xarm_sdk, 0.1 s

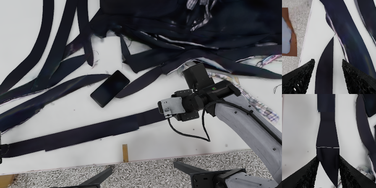R 277 -131 86, 5 35 -94, 99 13 10, 46. L 193 555 45, -5 48 -87, 99 15 2, 70. Camera 146 9 750, 29 -3 -96, -9 -100 1
right.set_servo_cartesian([276.9, -131.5, 85.7, 173.8, -19.5, 99.6])
right.set_gripper_position(415)
left.set_servo_cartesian([193.4, 555.5, 45.0, 178.5, -28.9, 99.1])
left.set_gripper_position(631)

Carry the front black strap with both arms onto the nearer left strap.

right.set_gripper_position(4)
left.set_servo_cartesian([192.2, 552.8, 30.1, 179.0, -27.9, 97.9])
left.set_gripper_position(637)
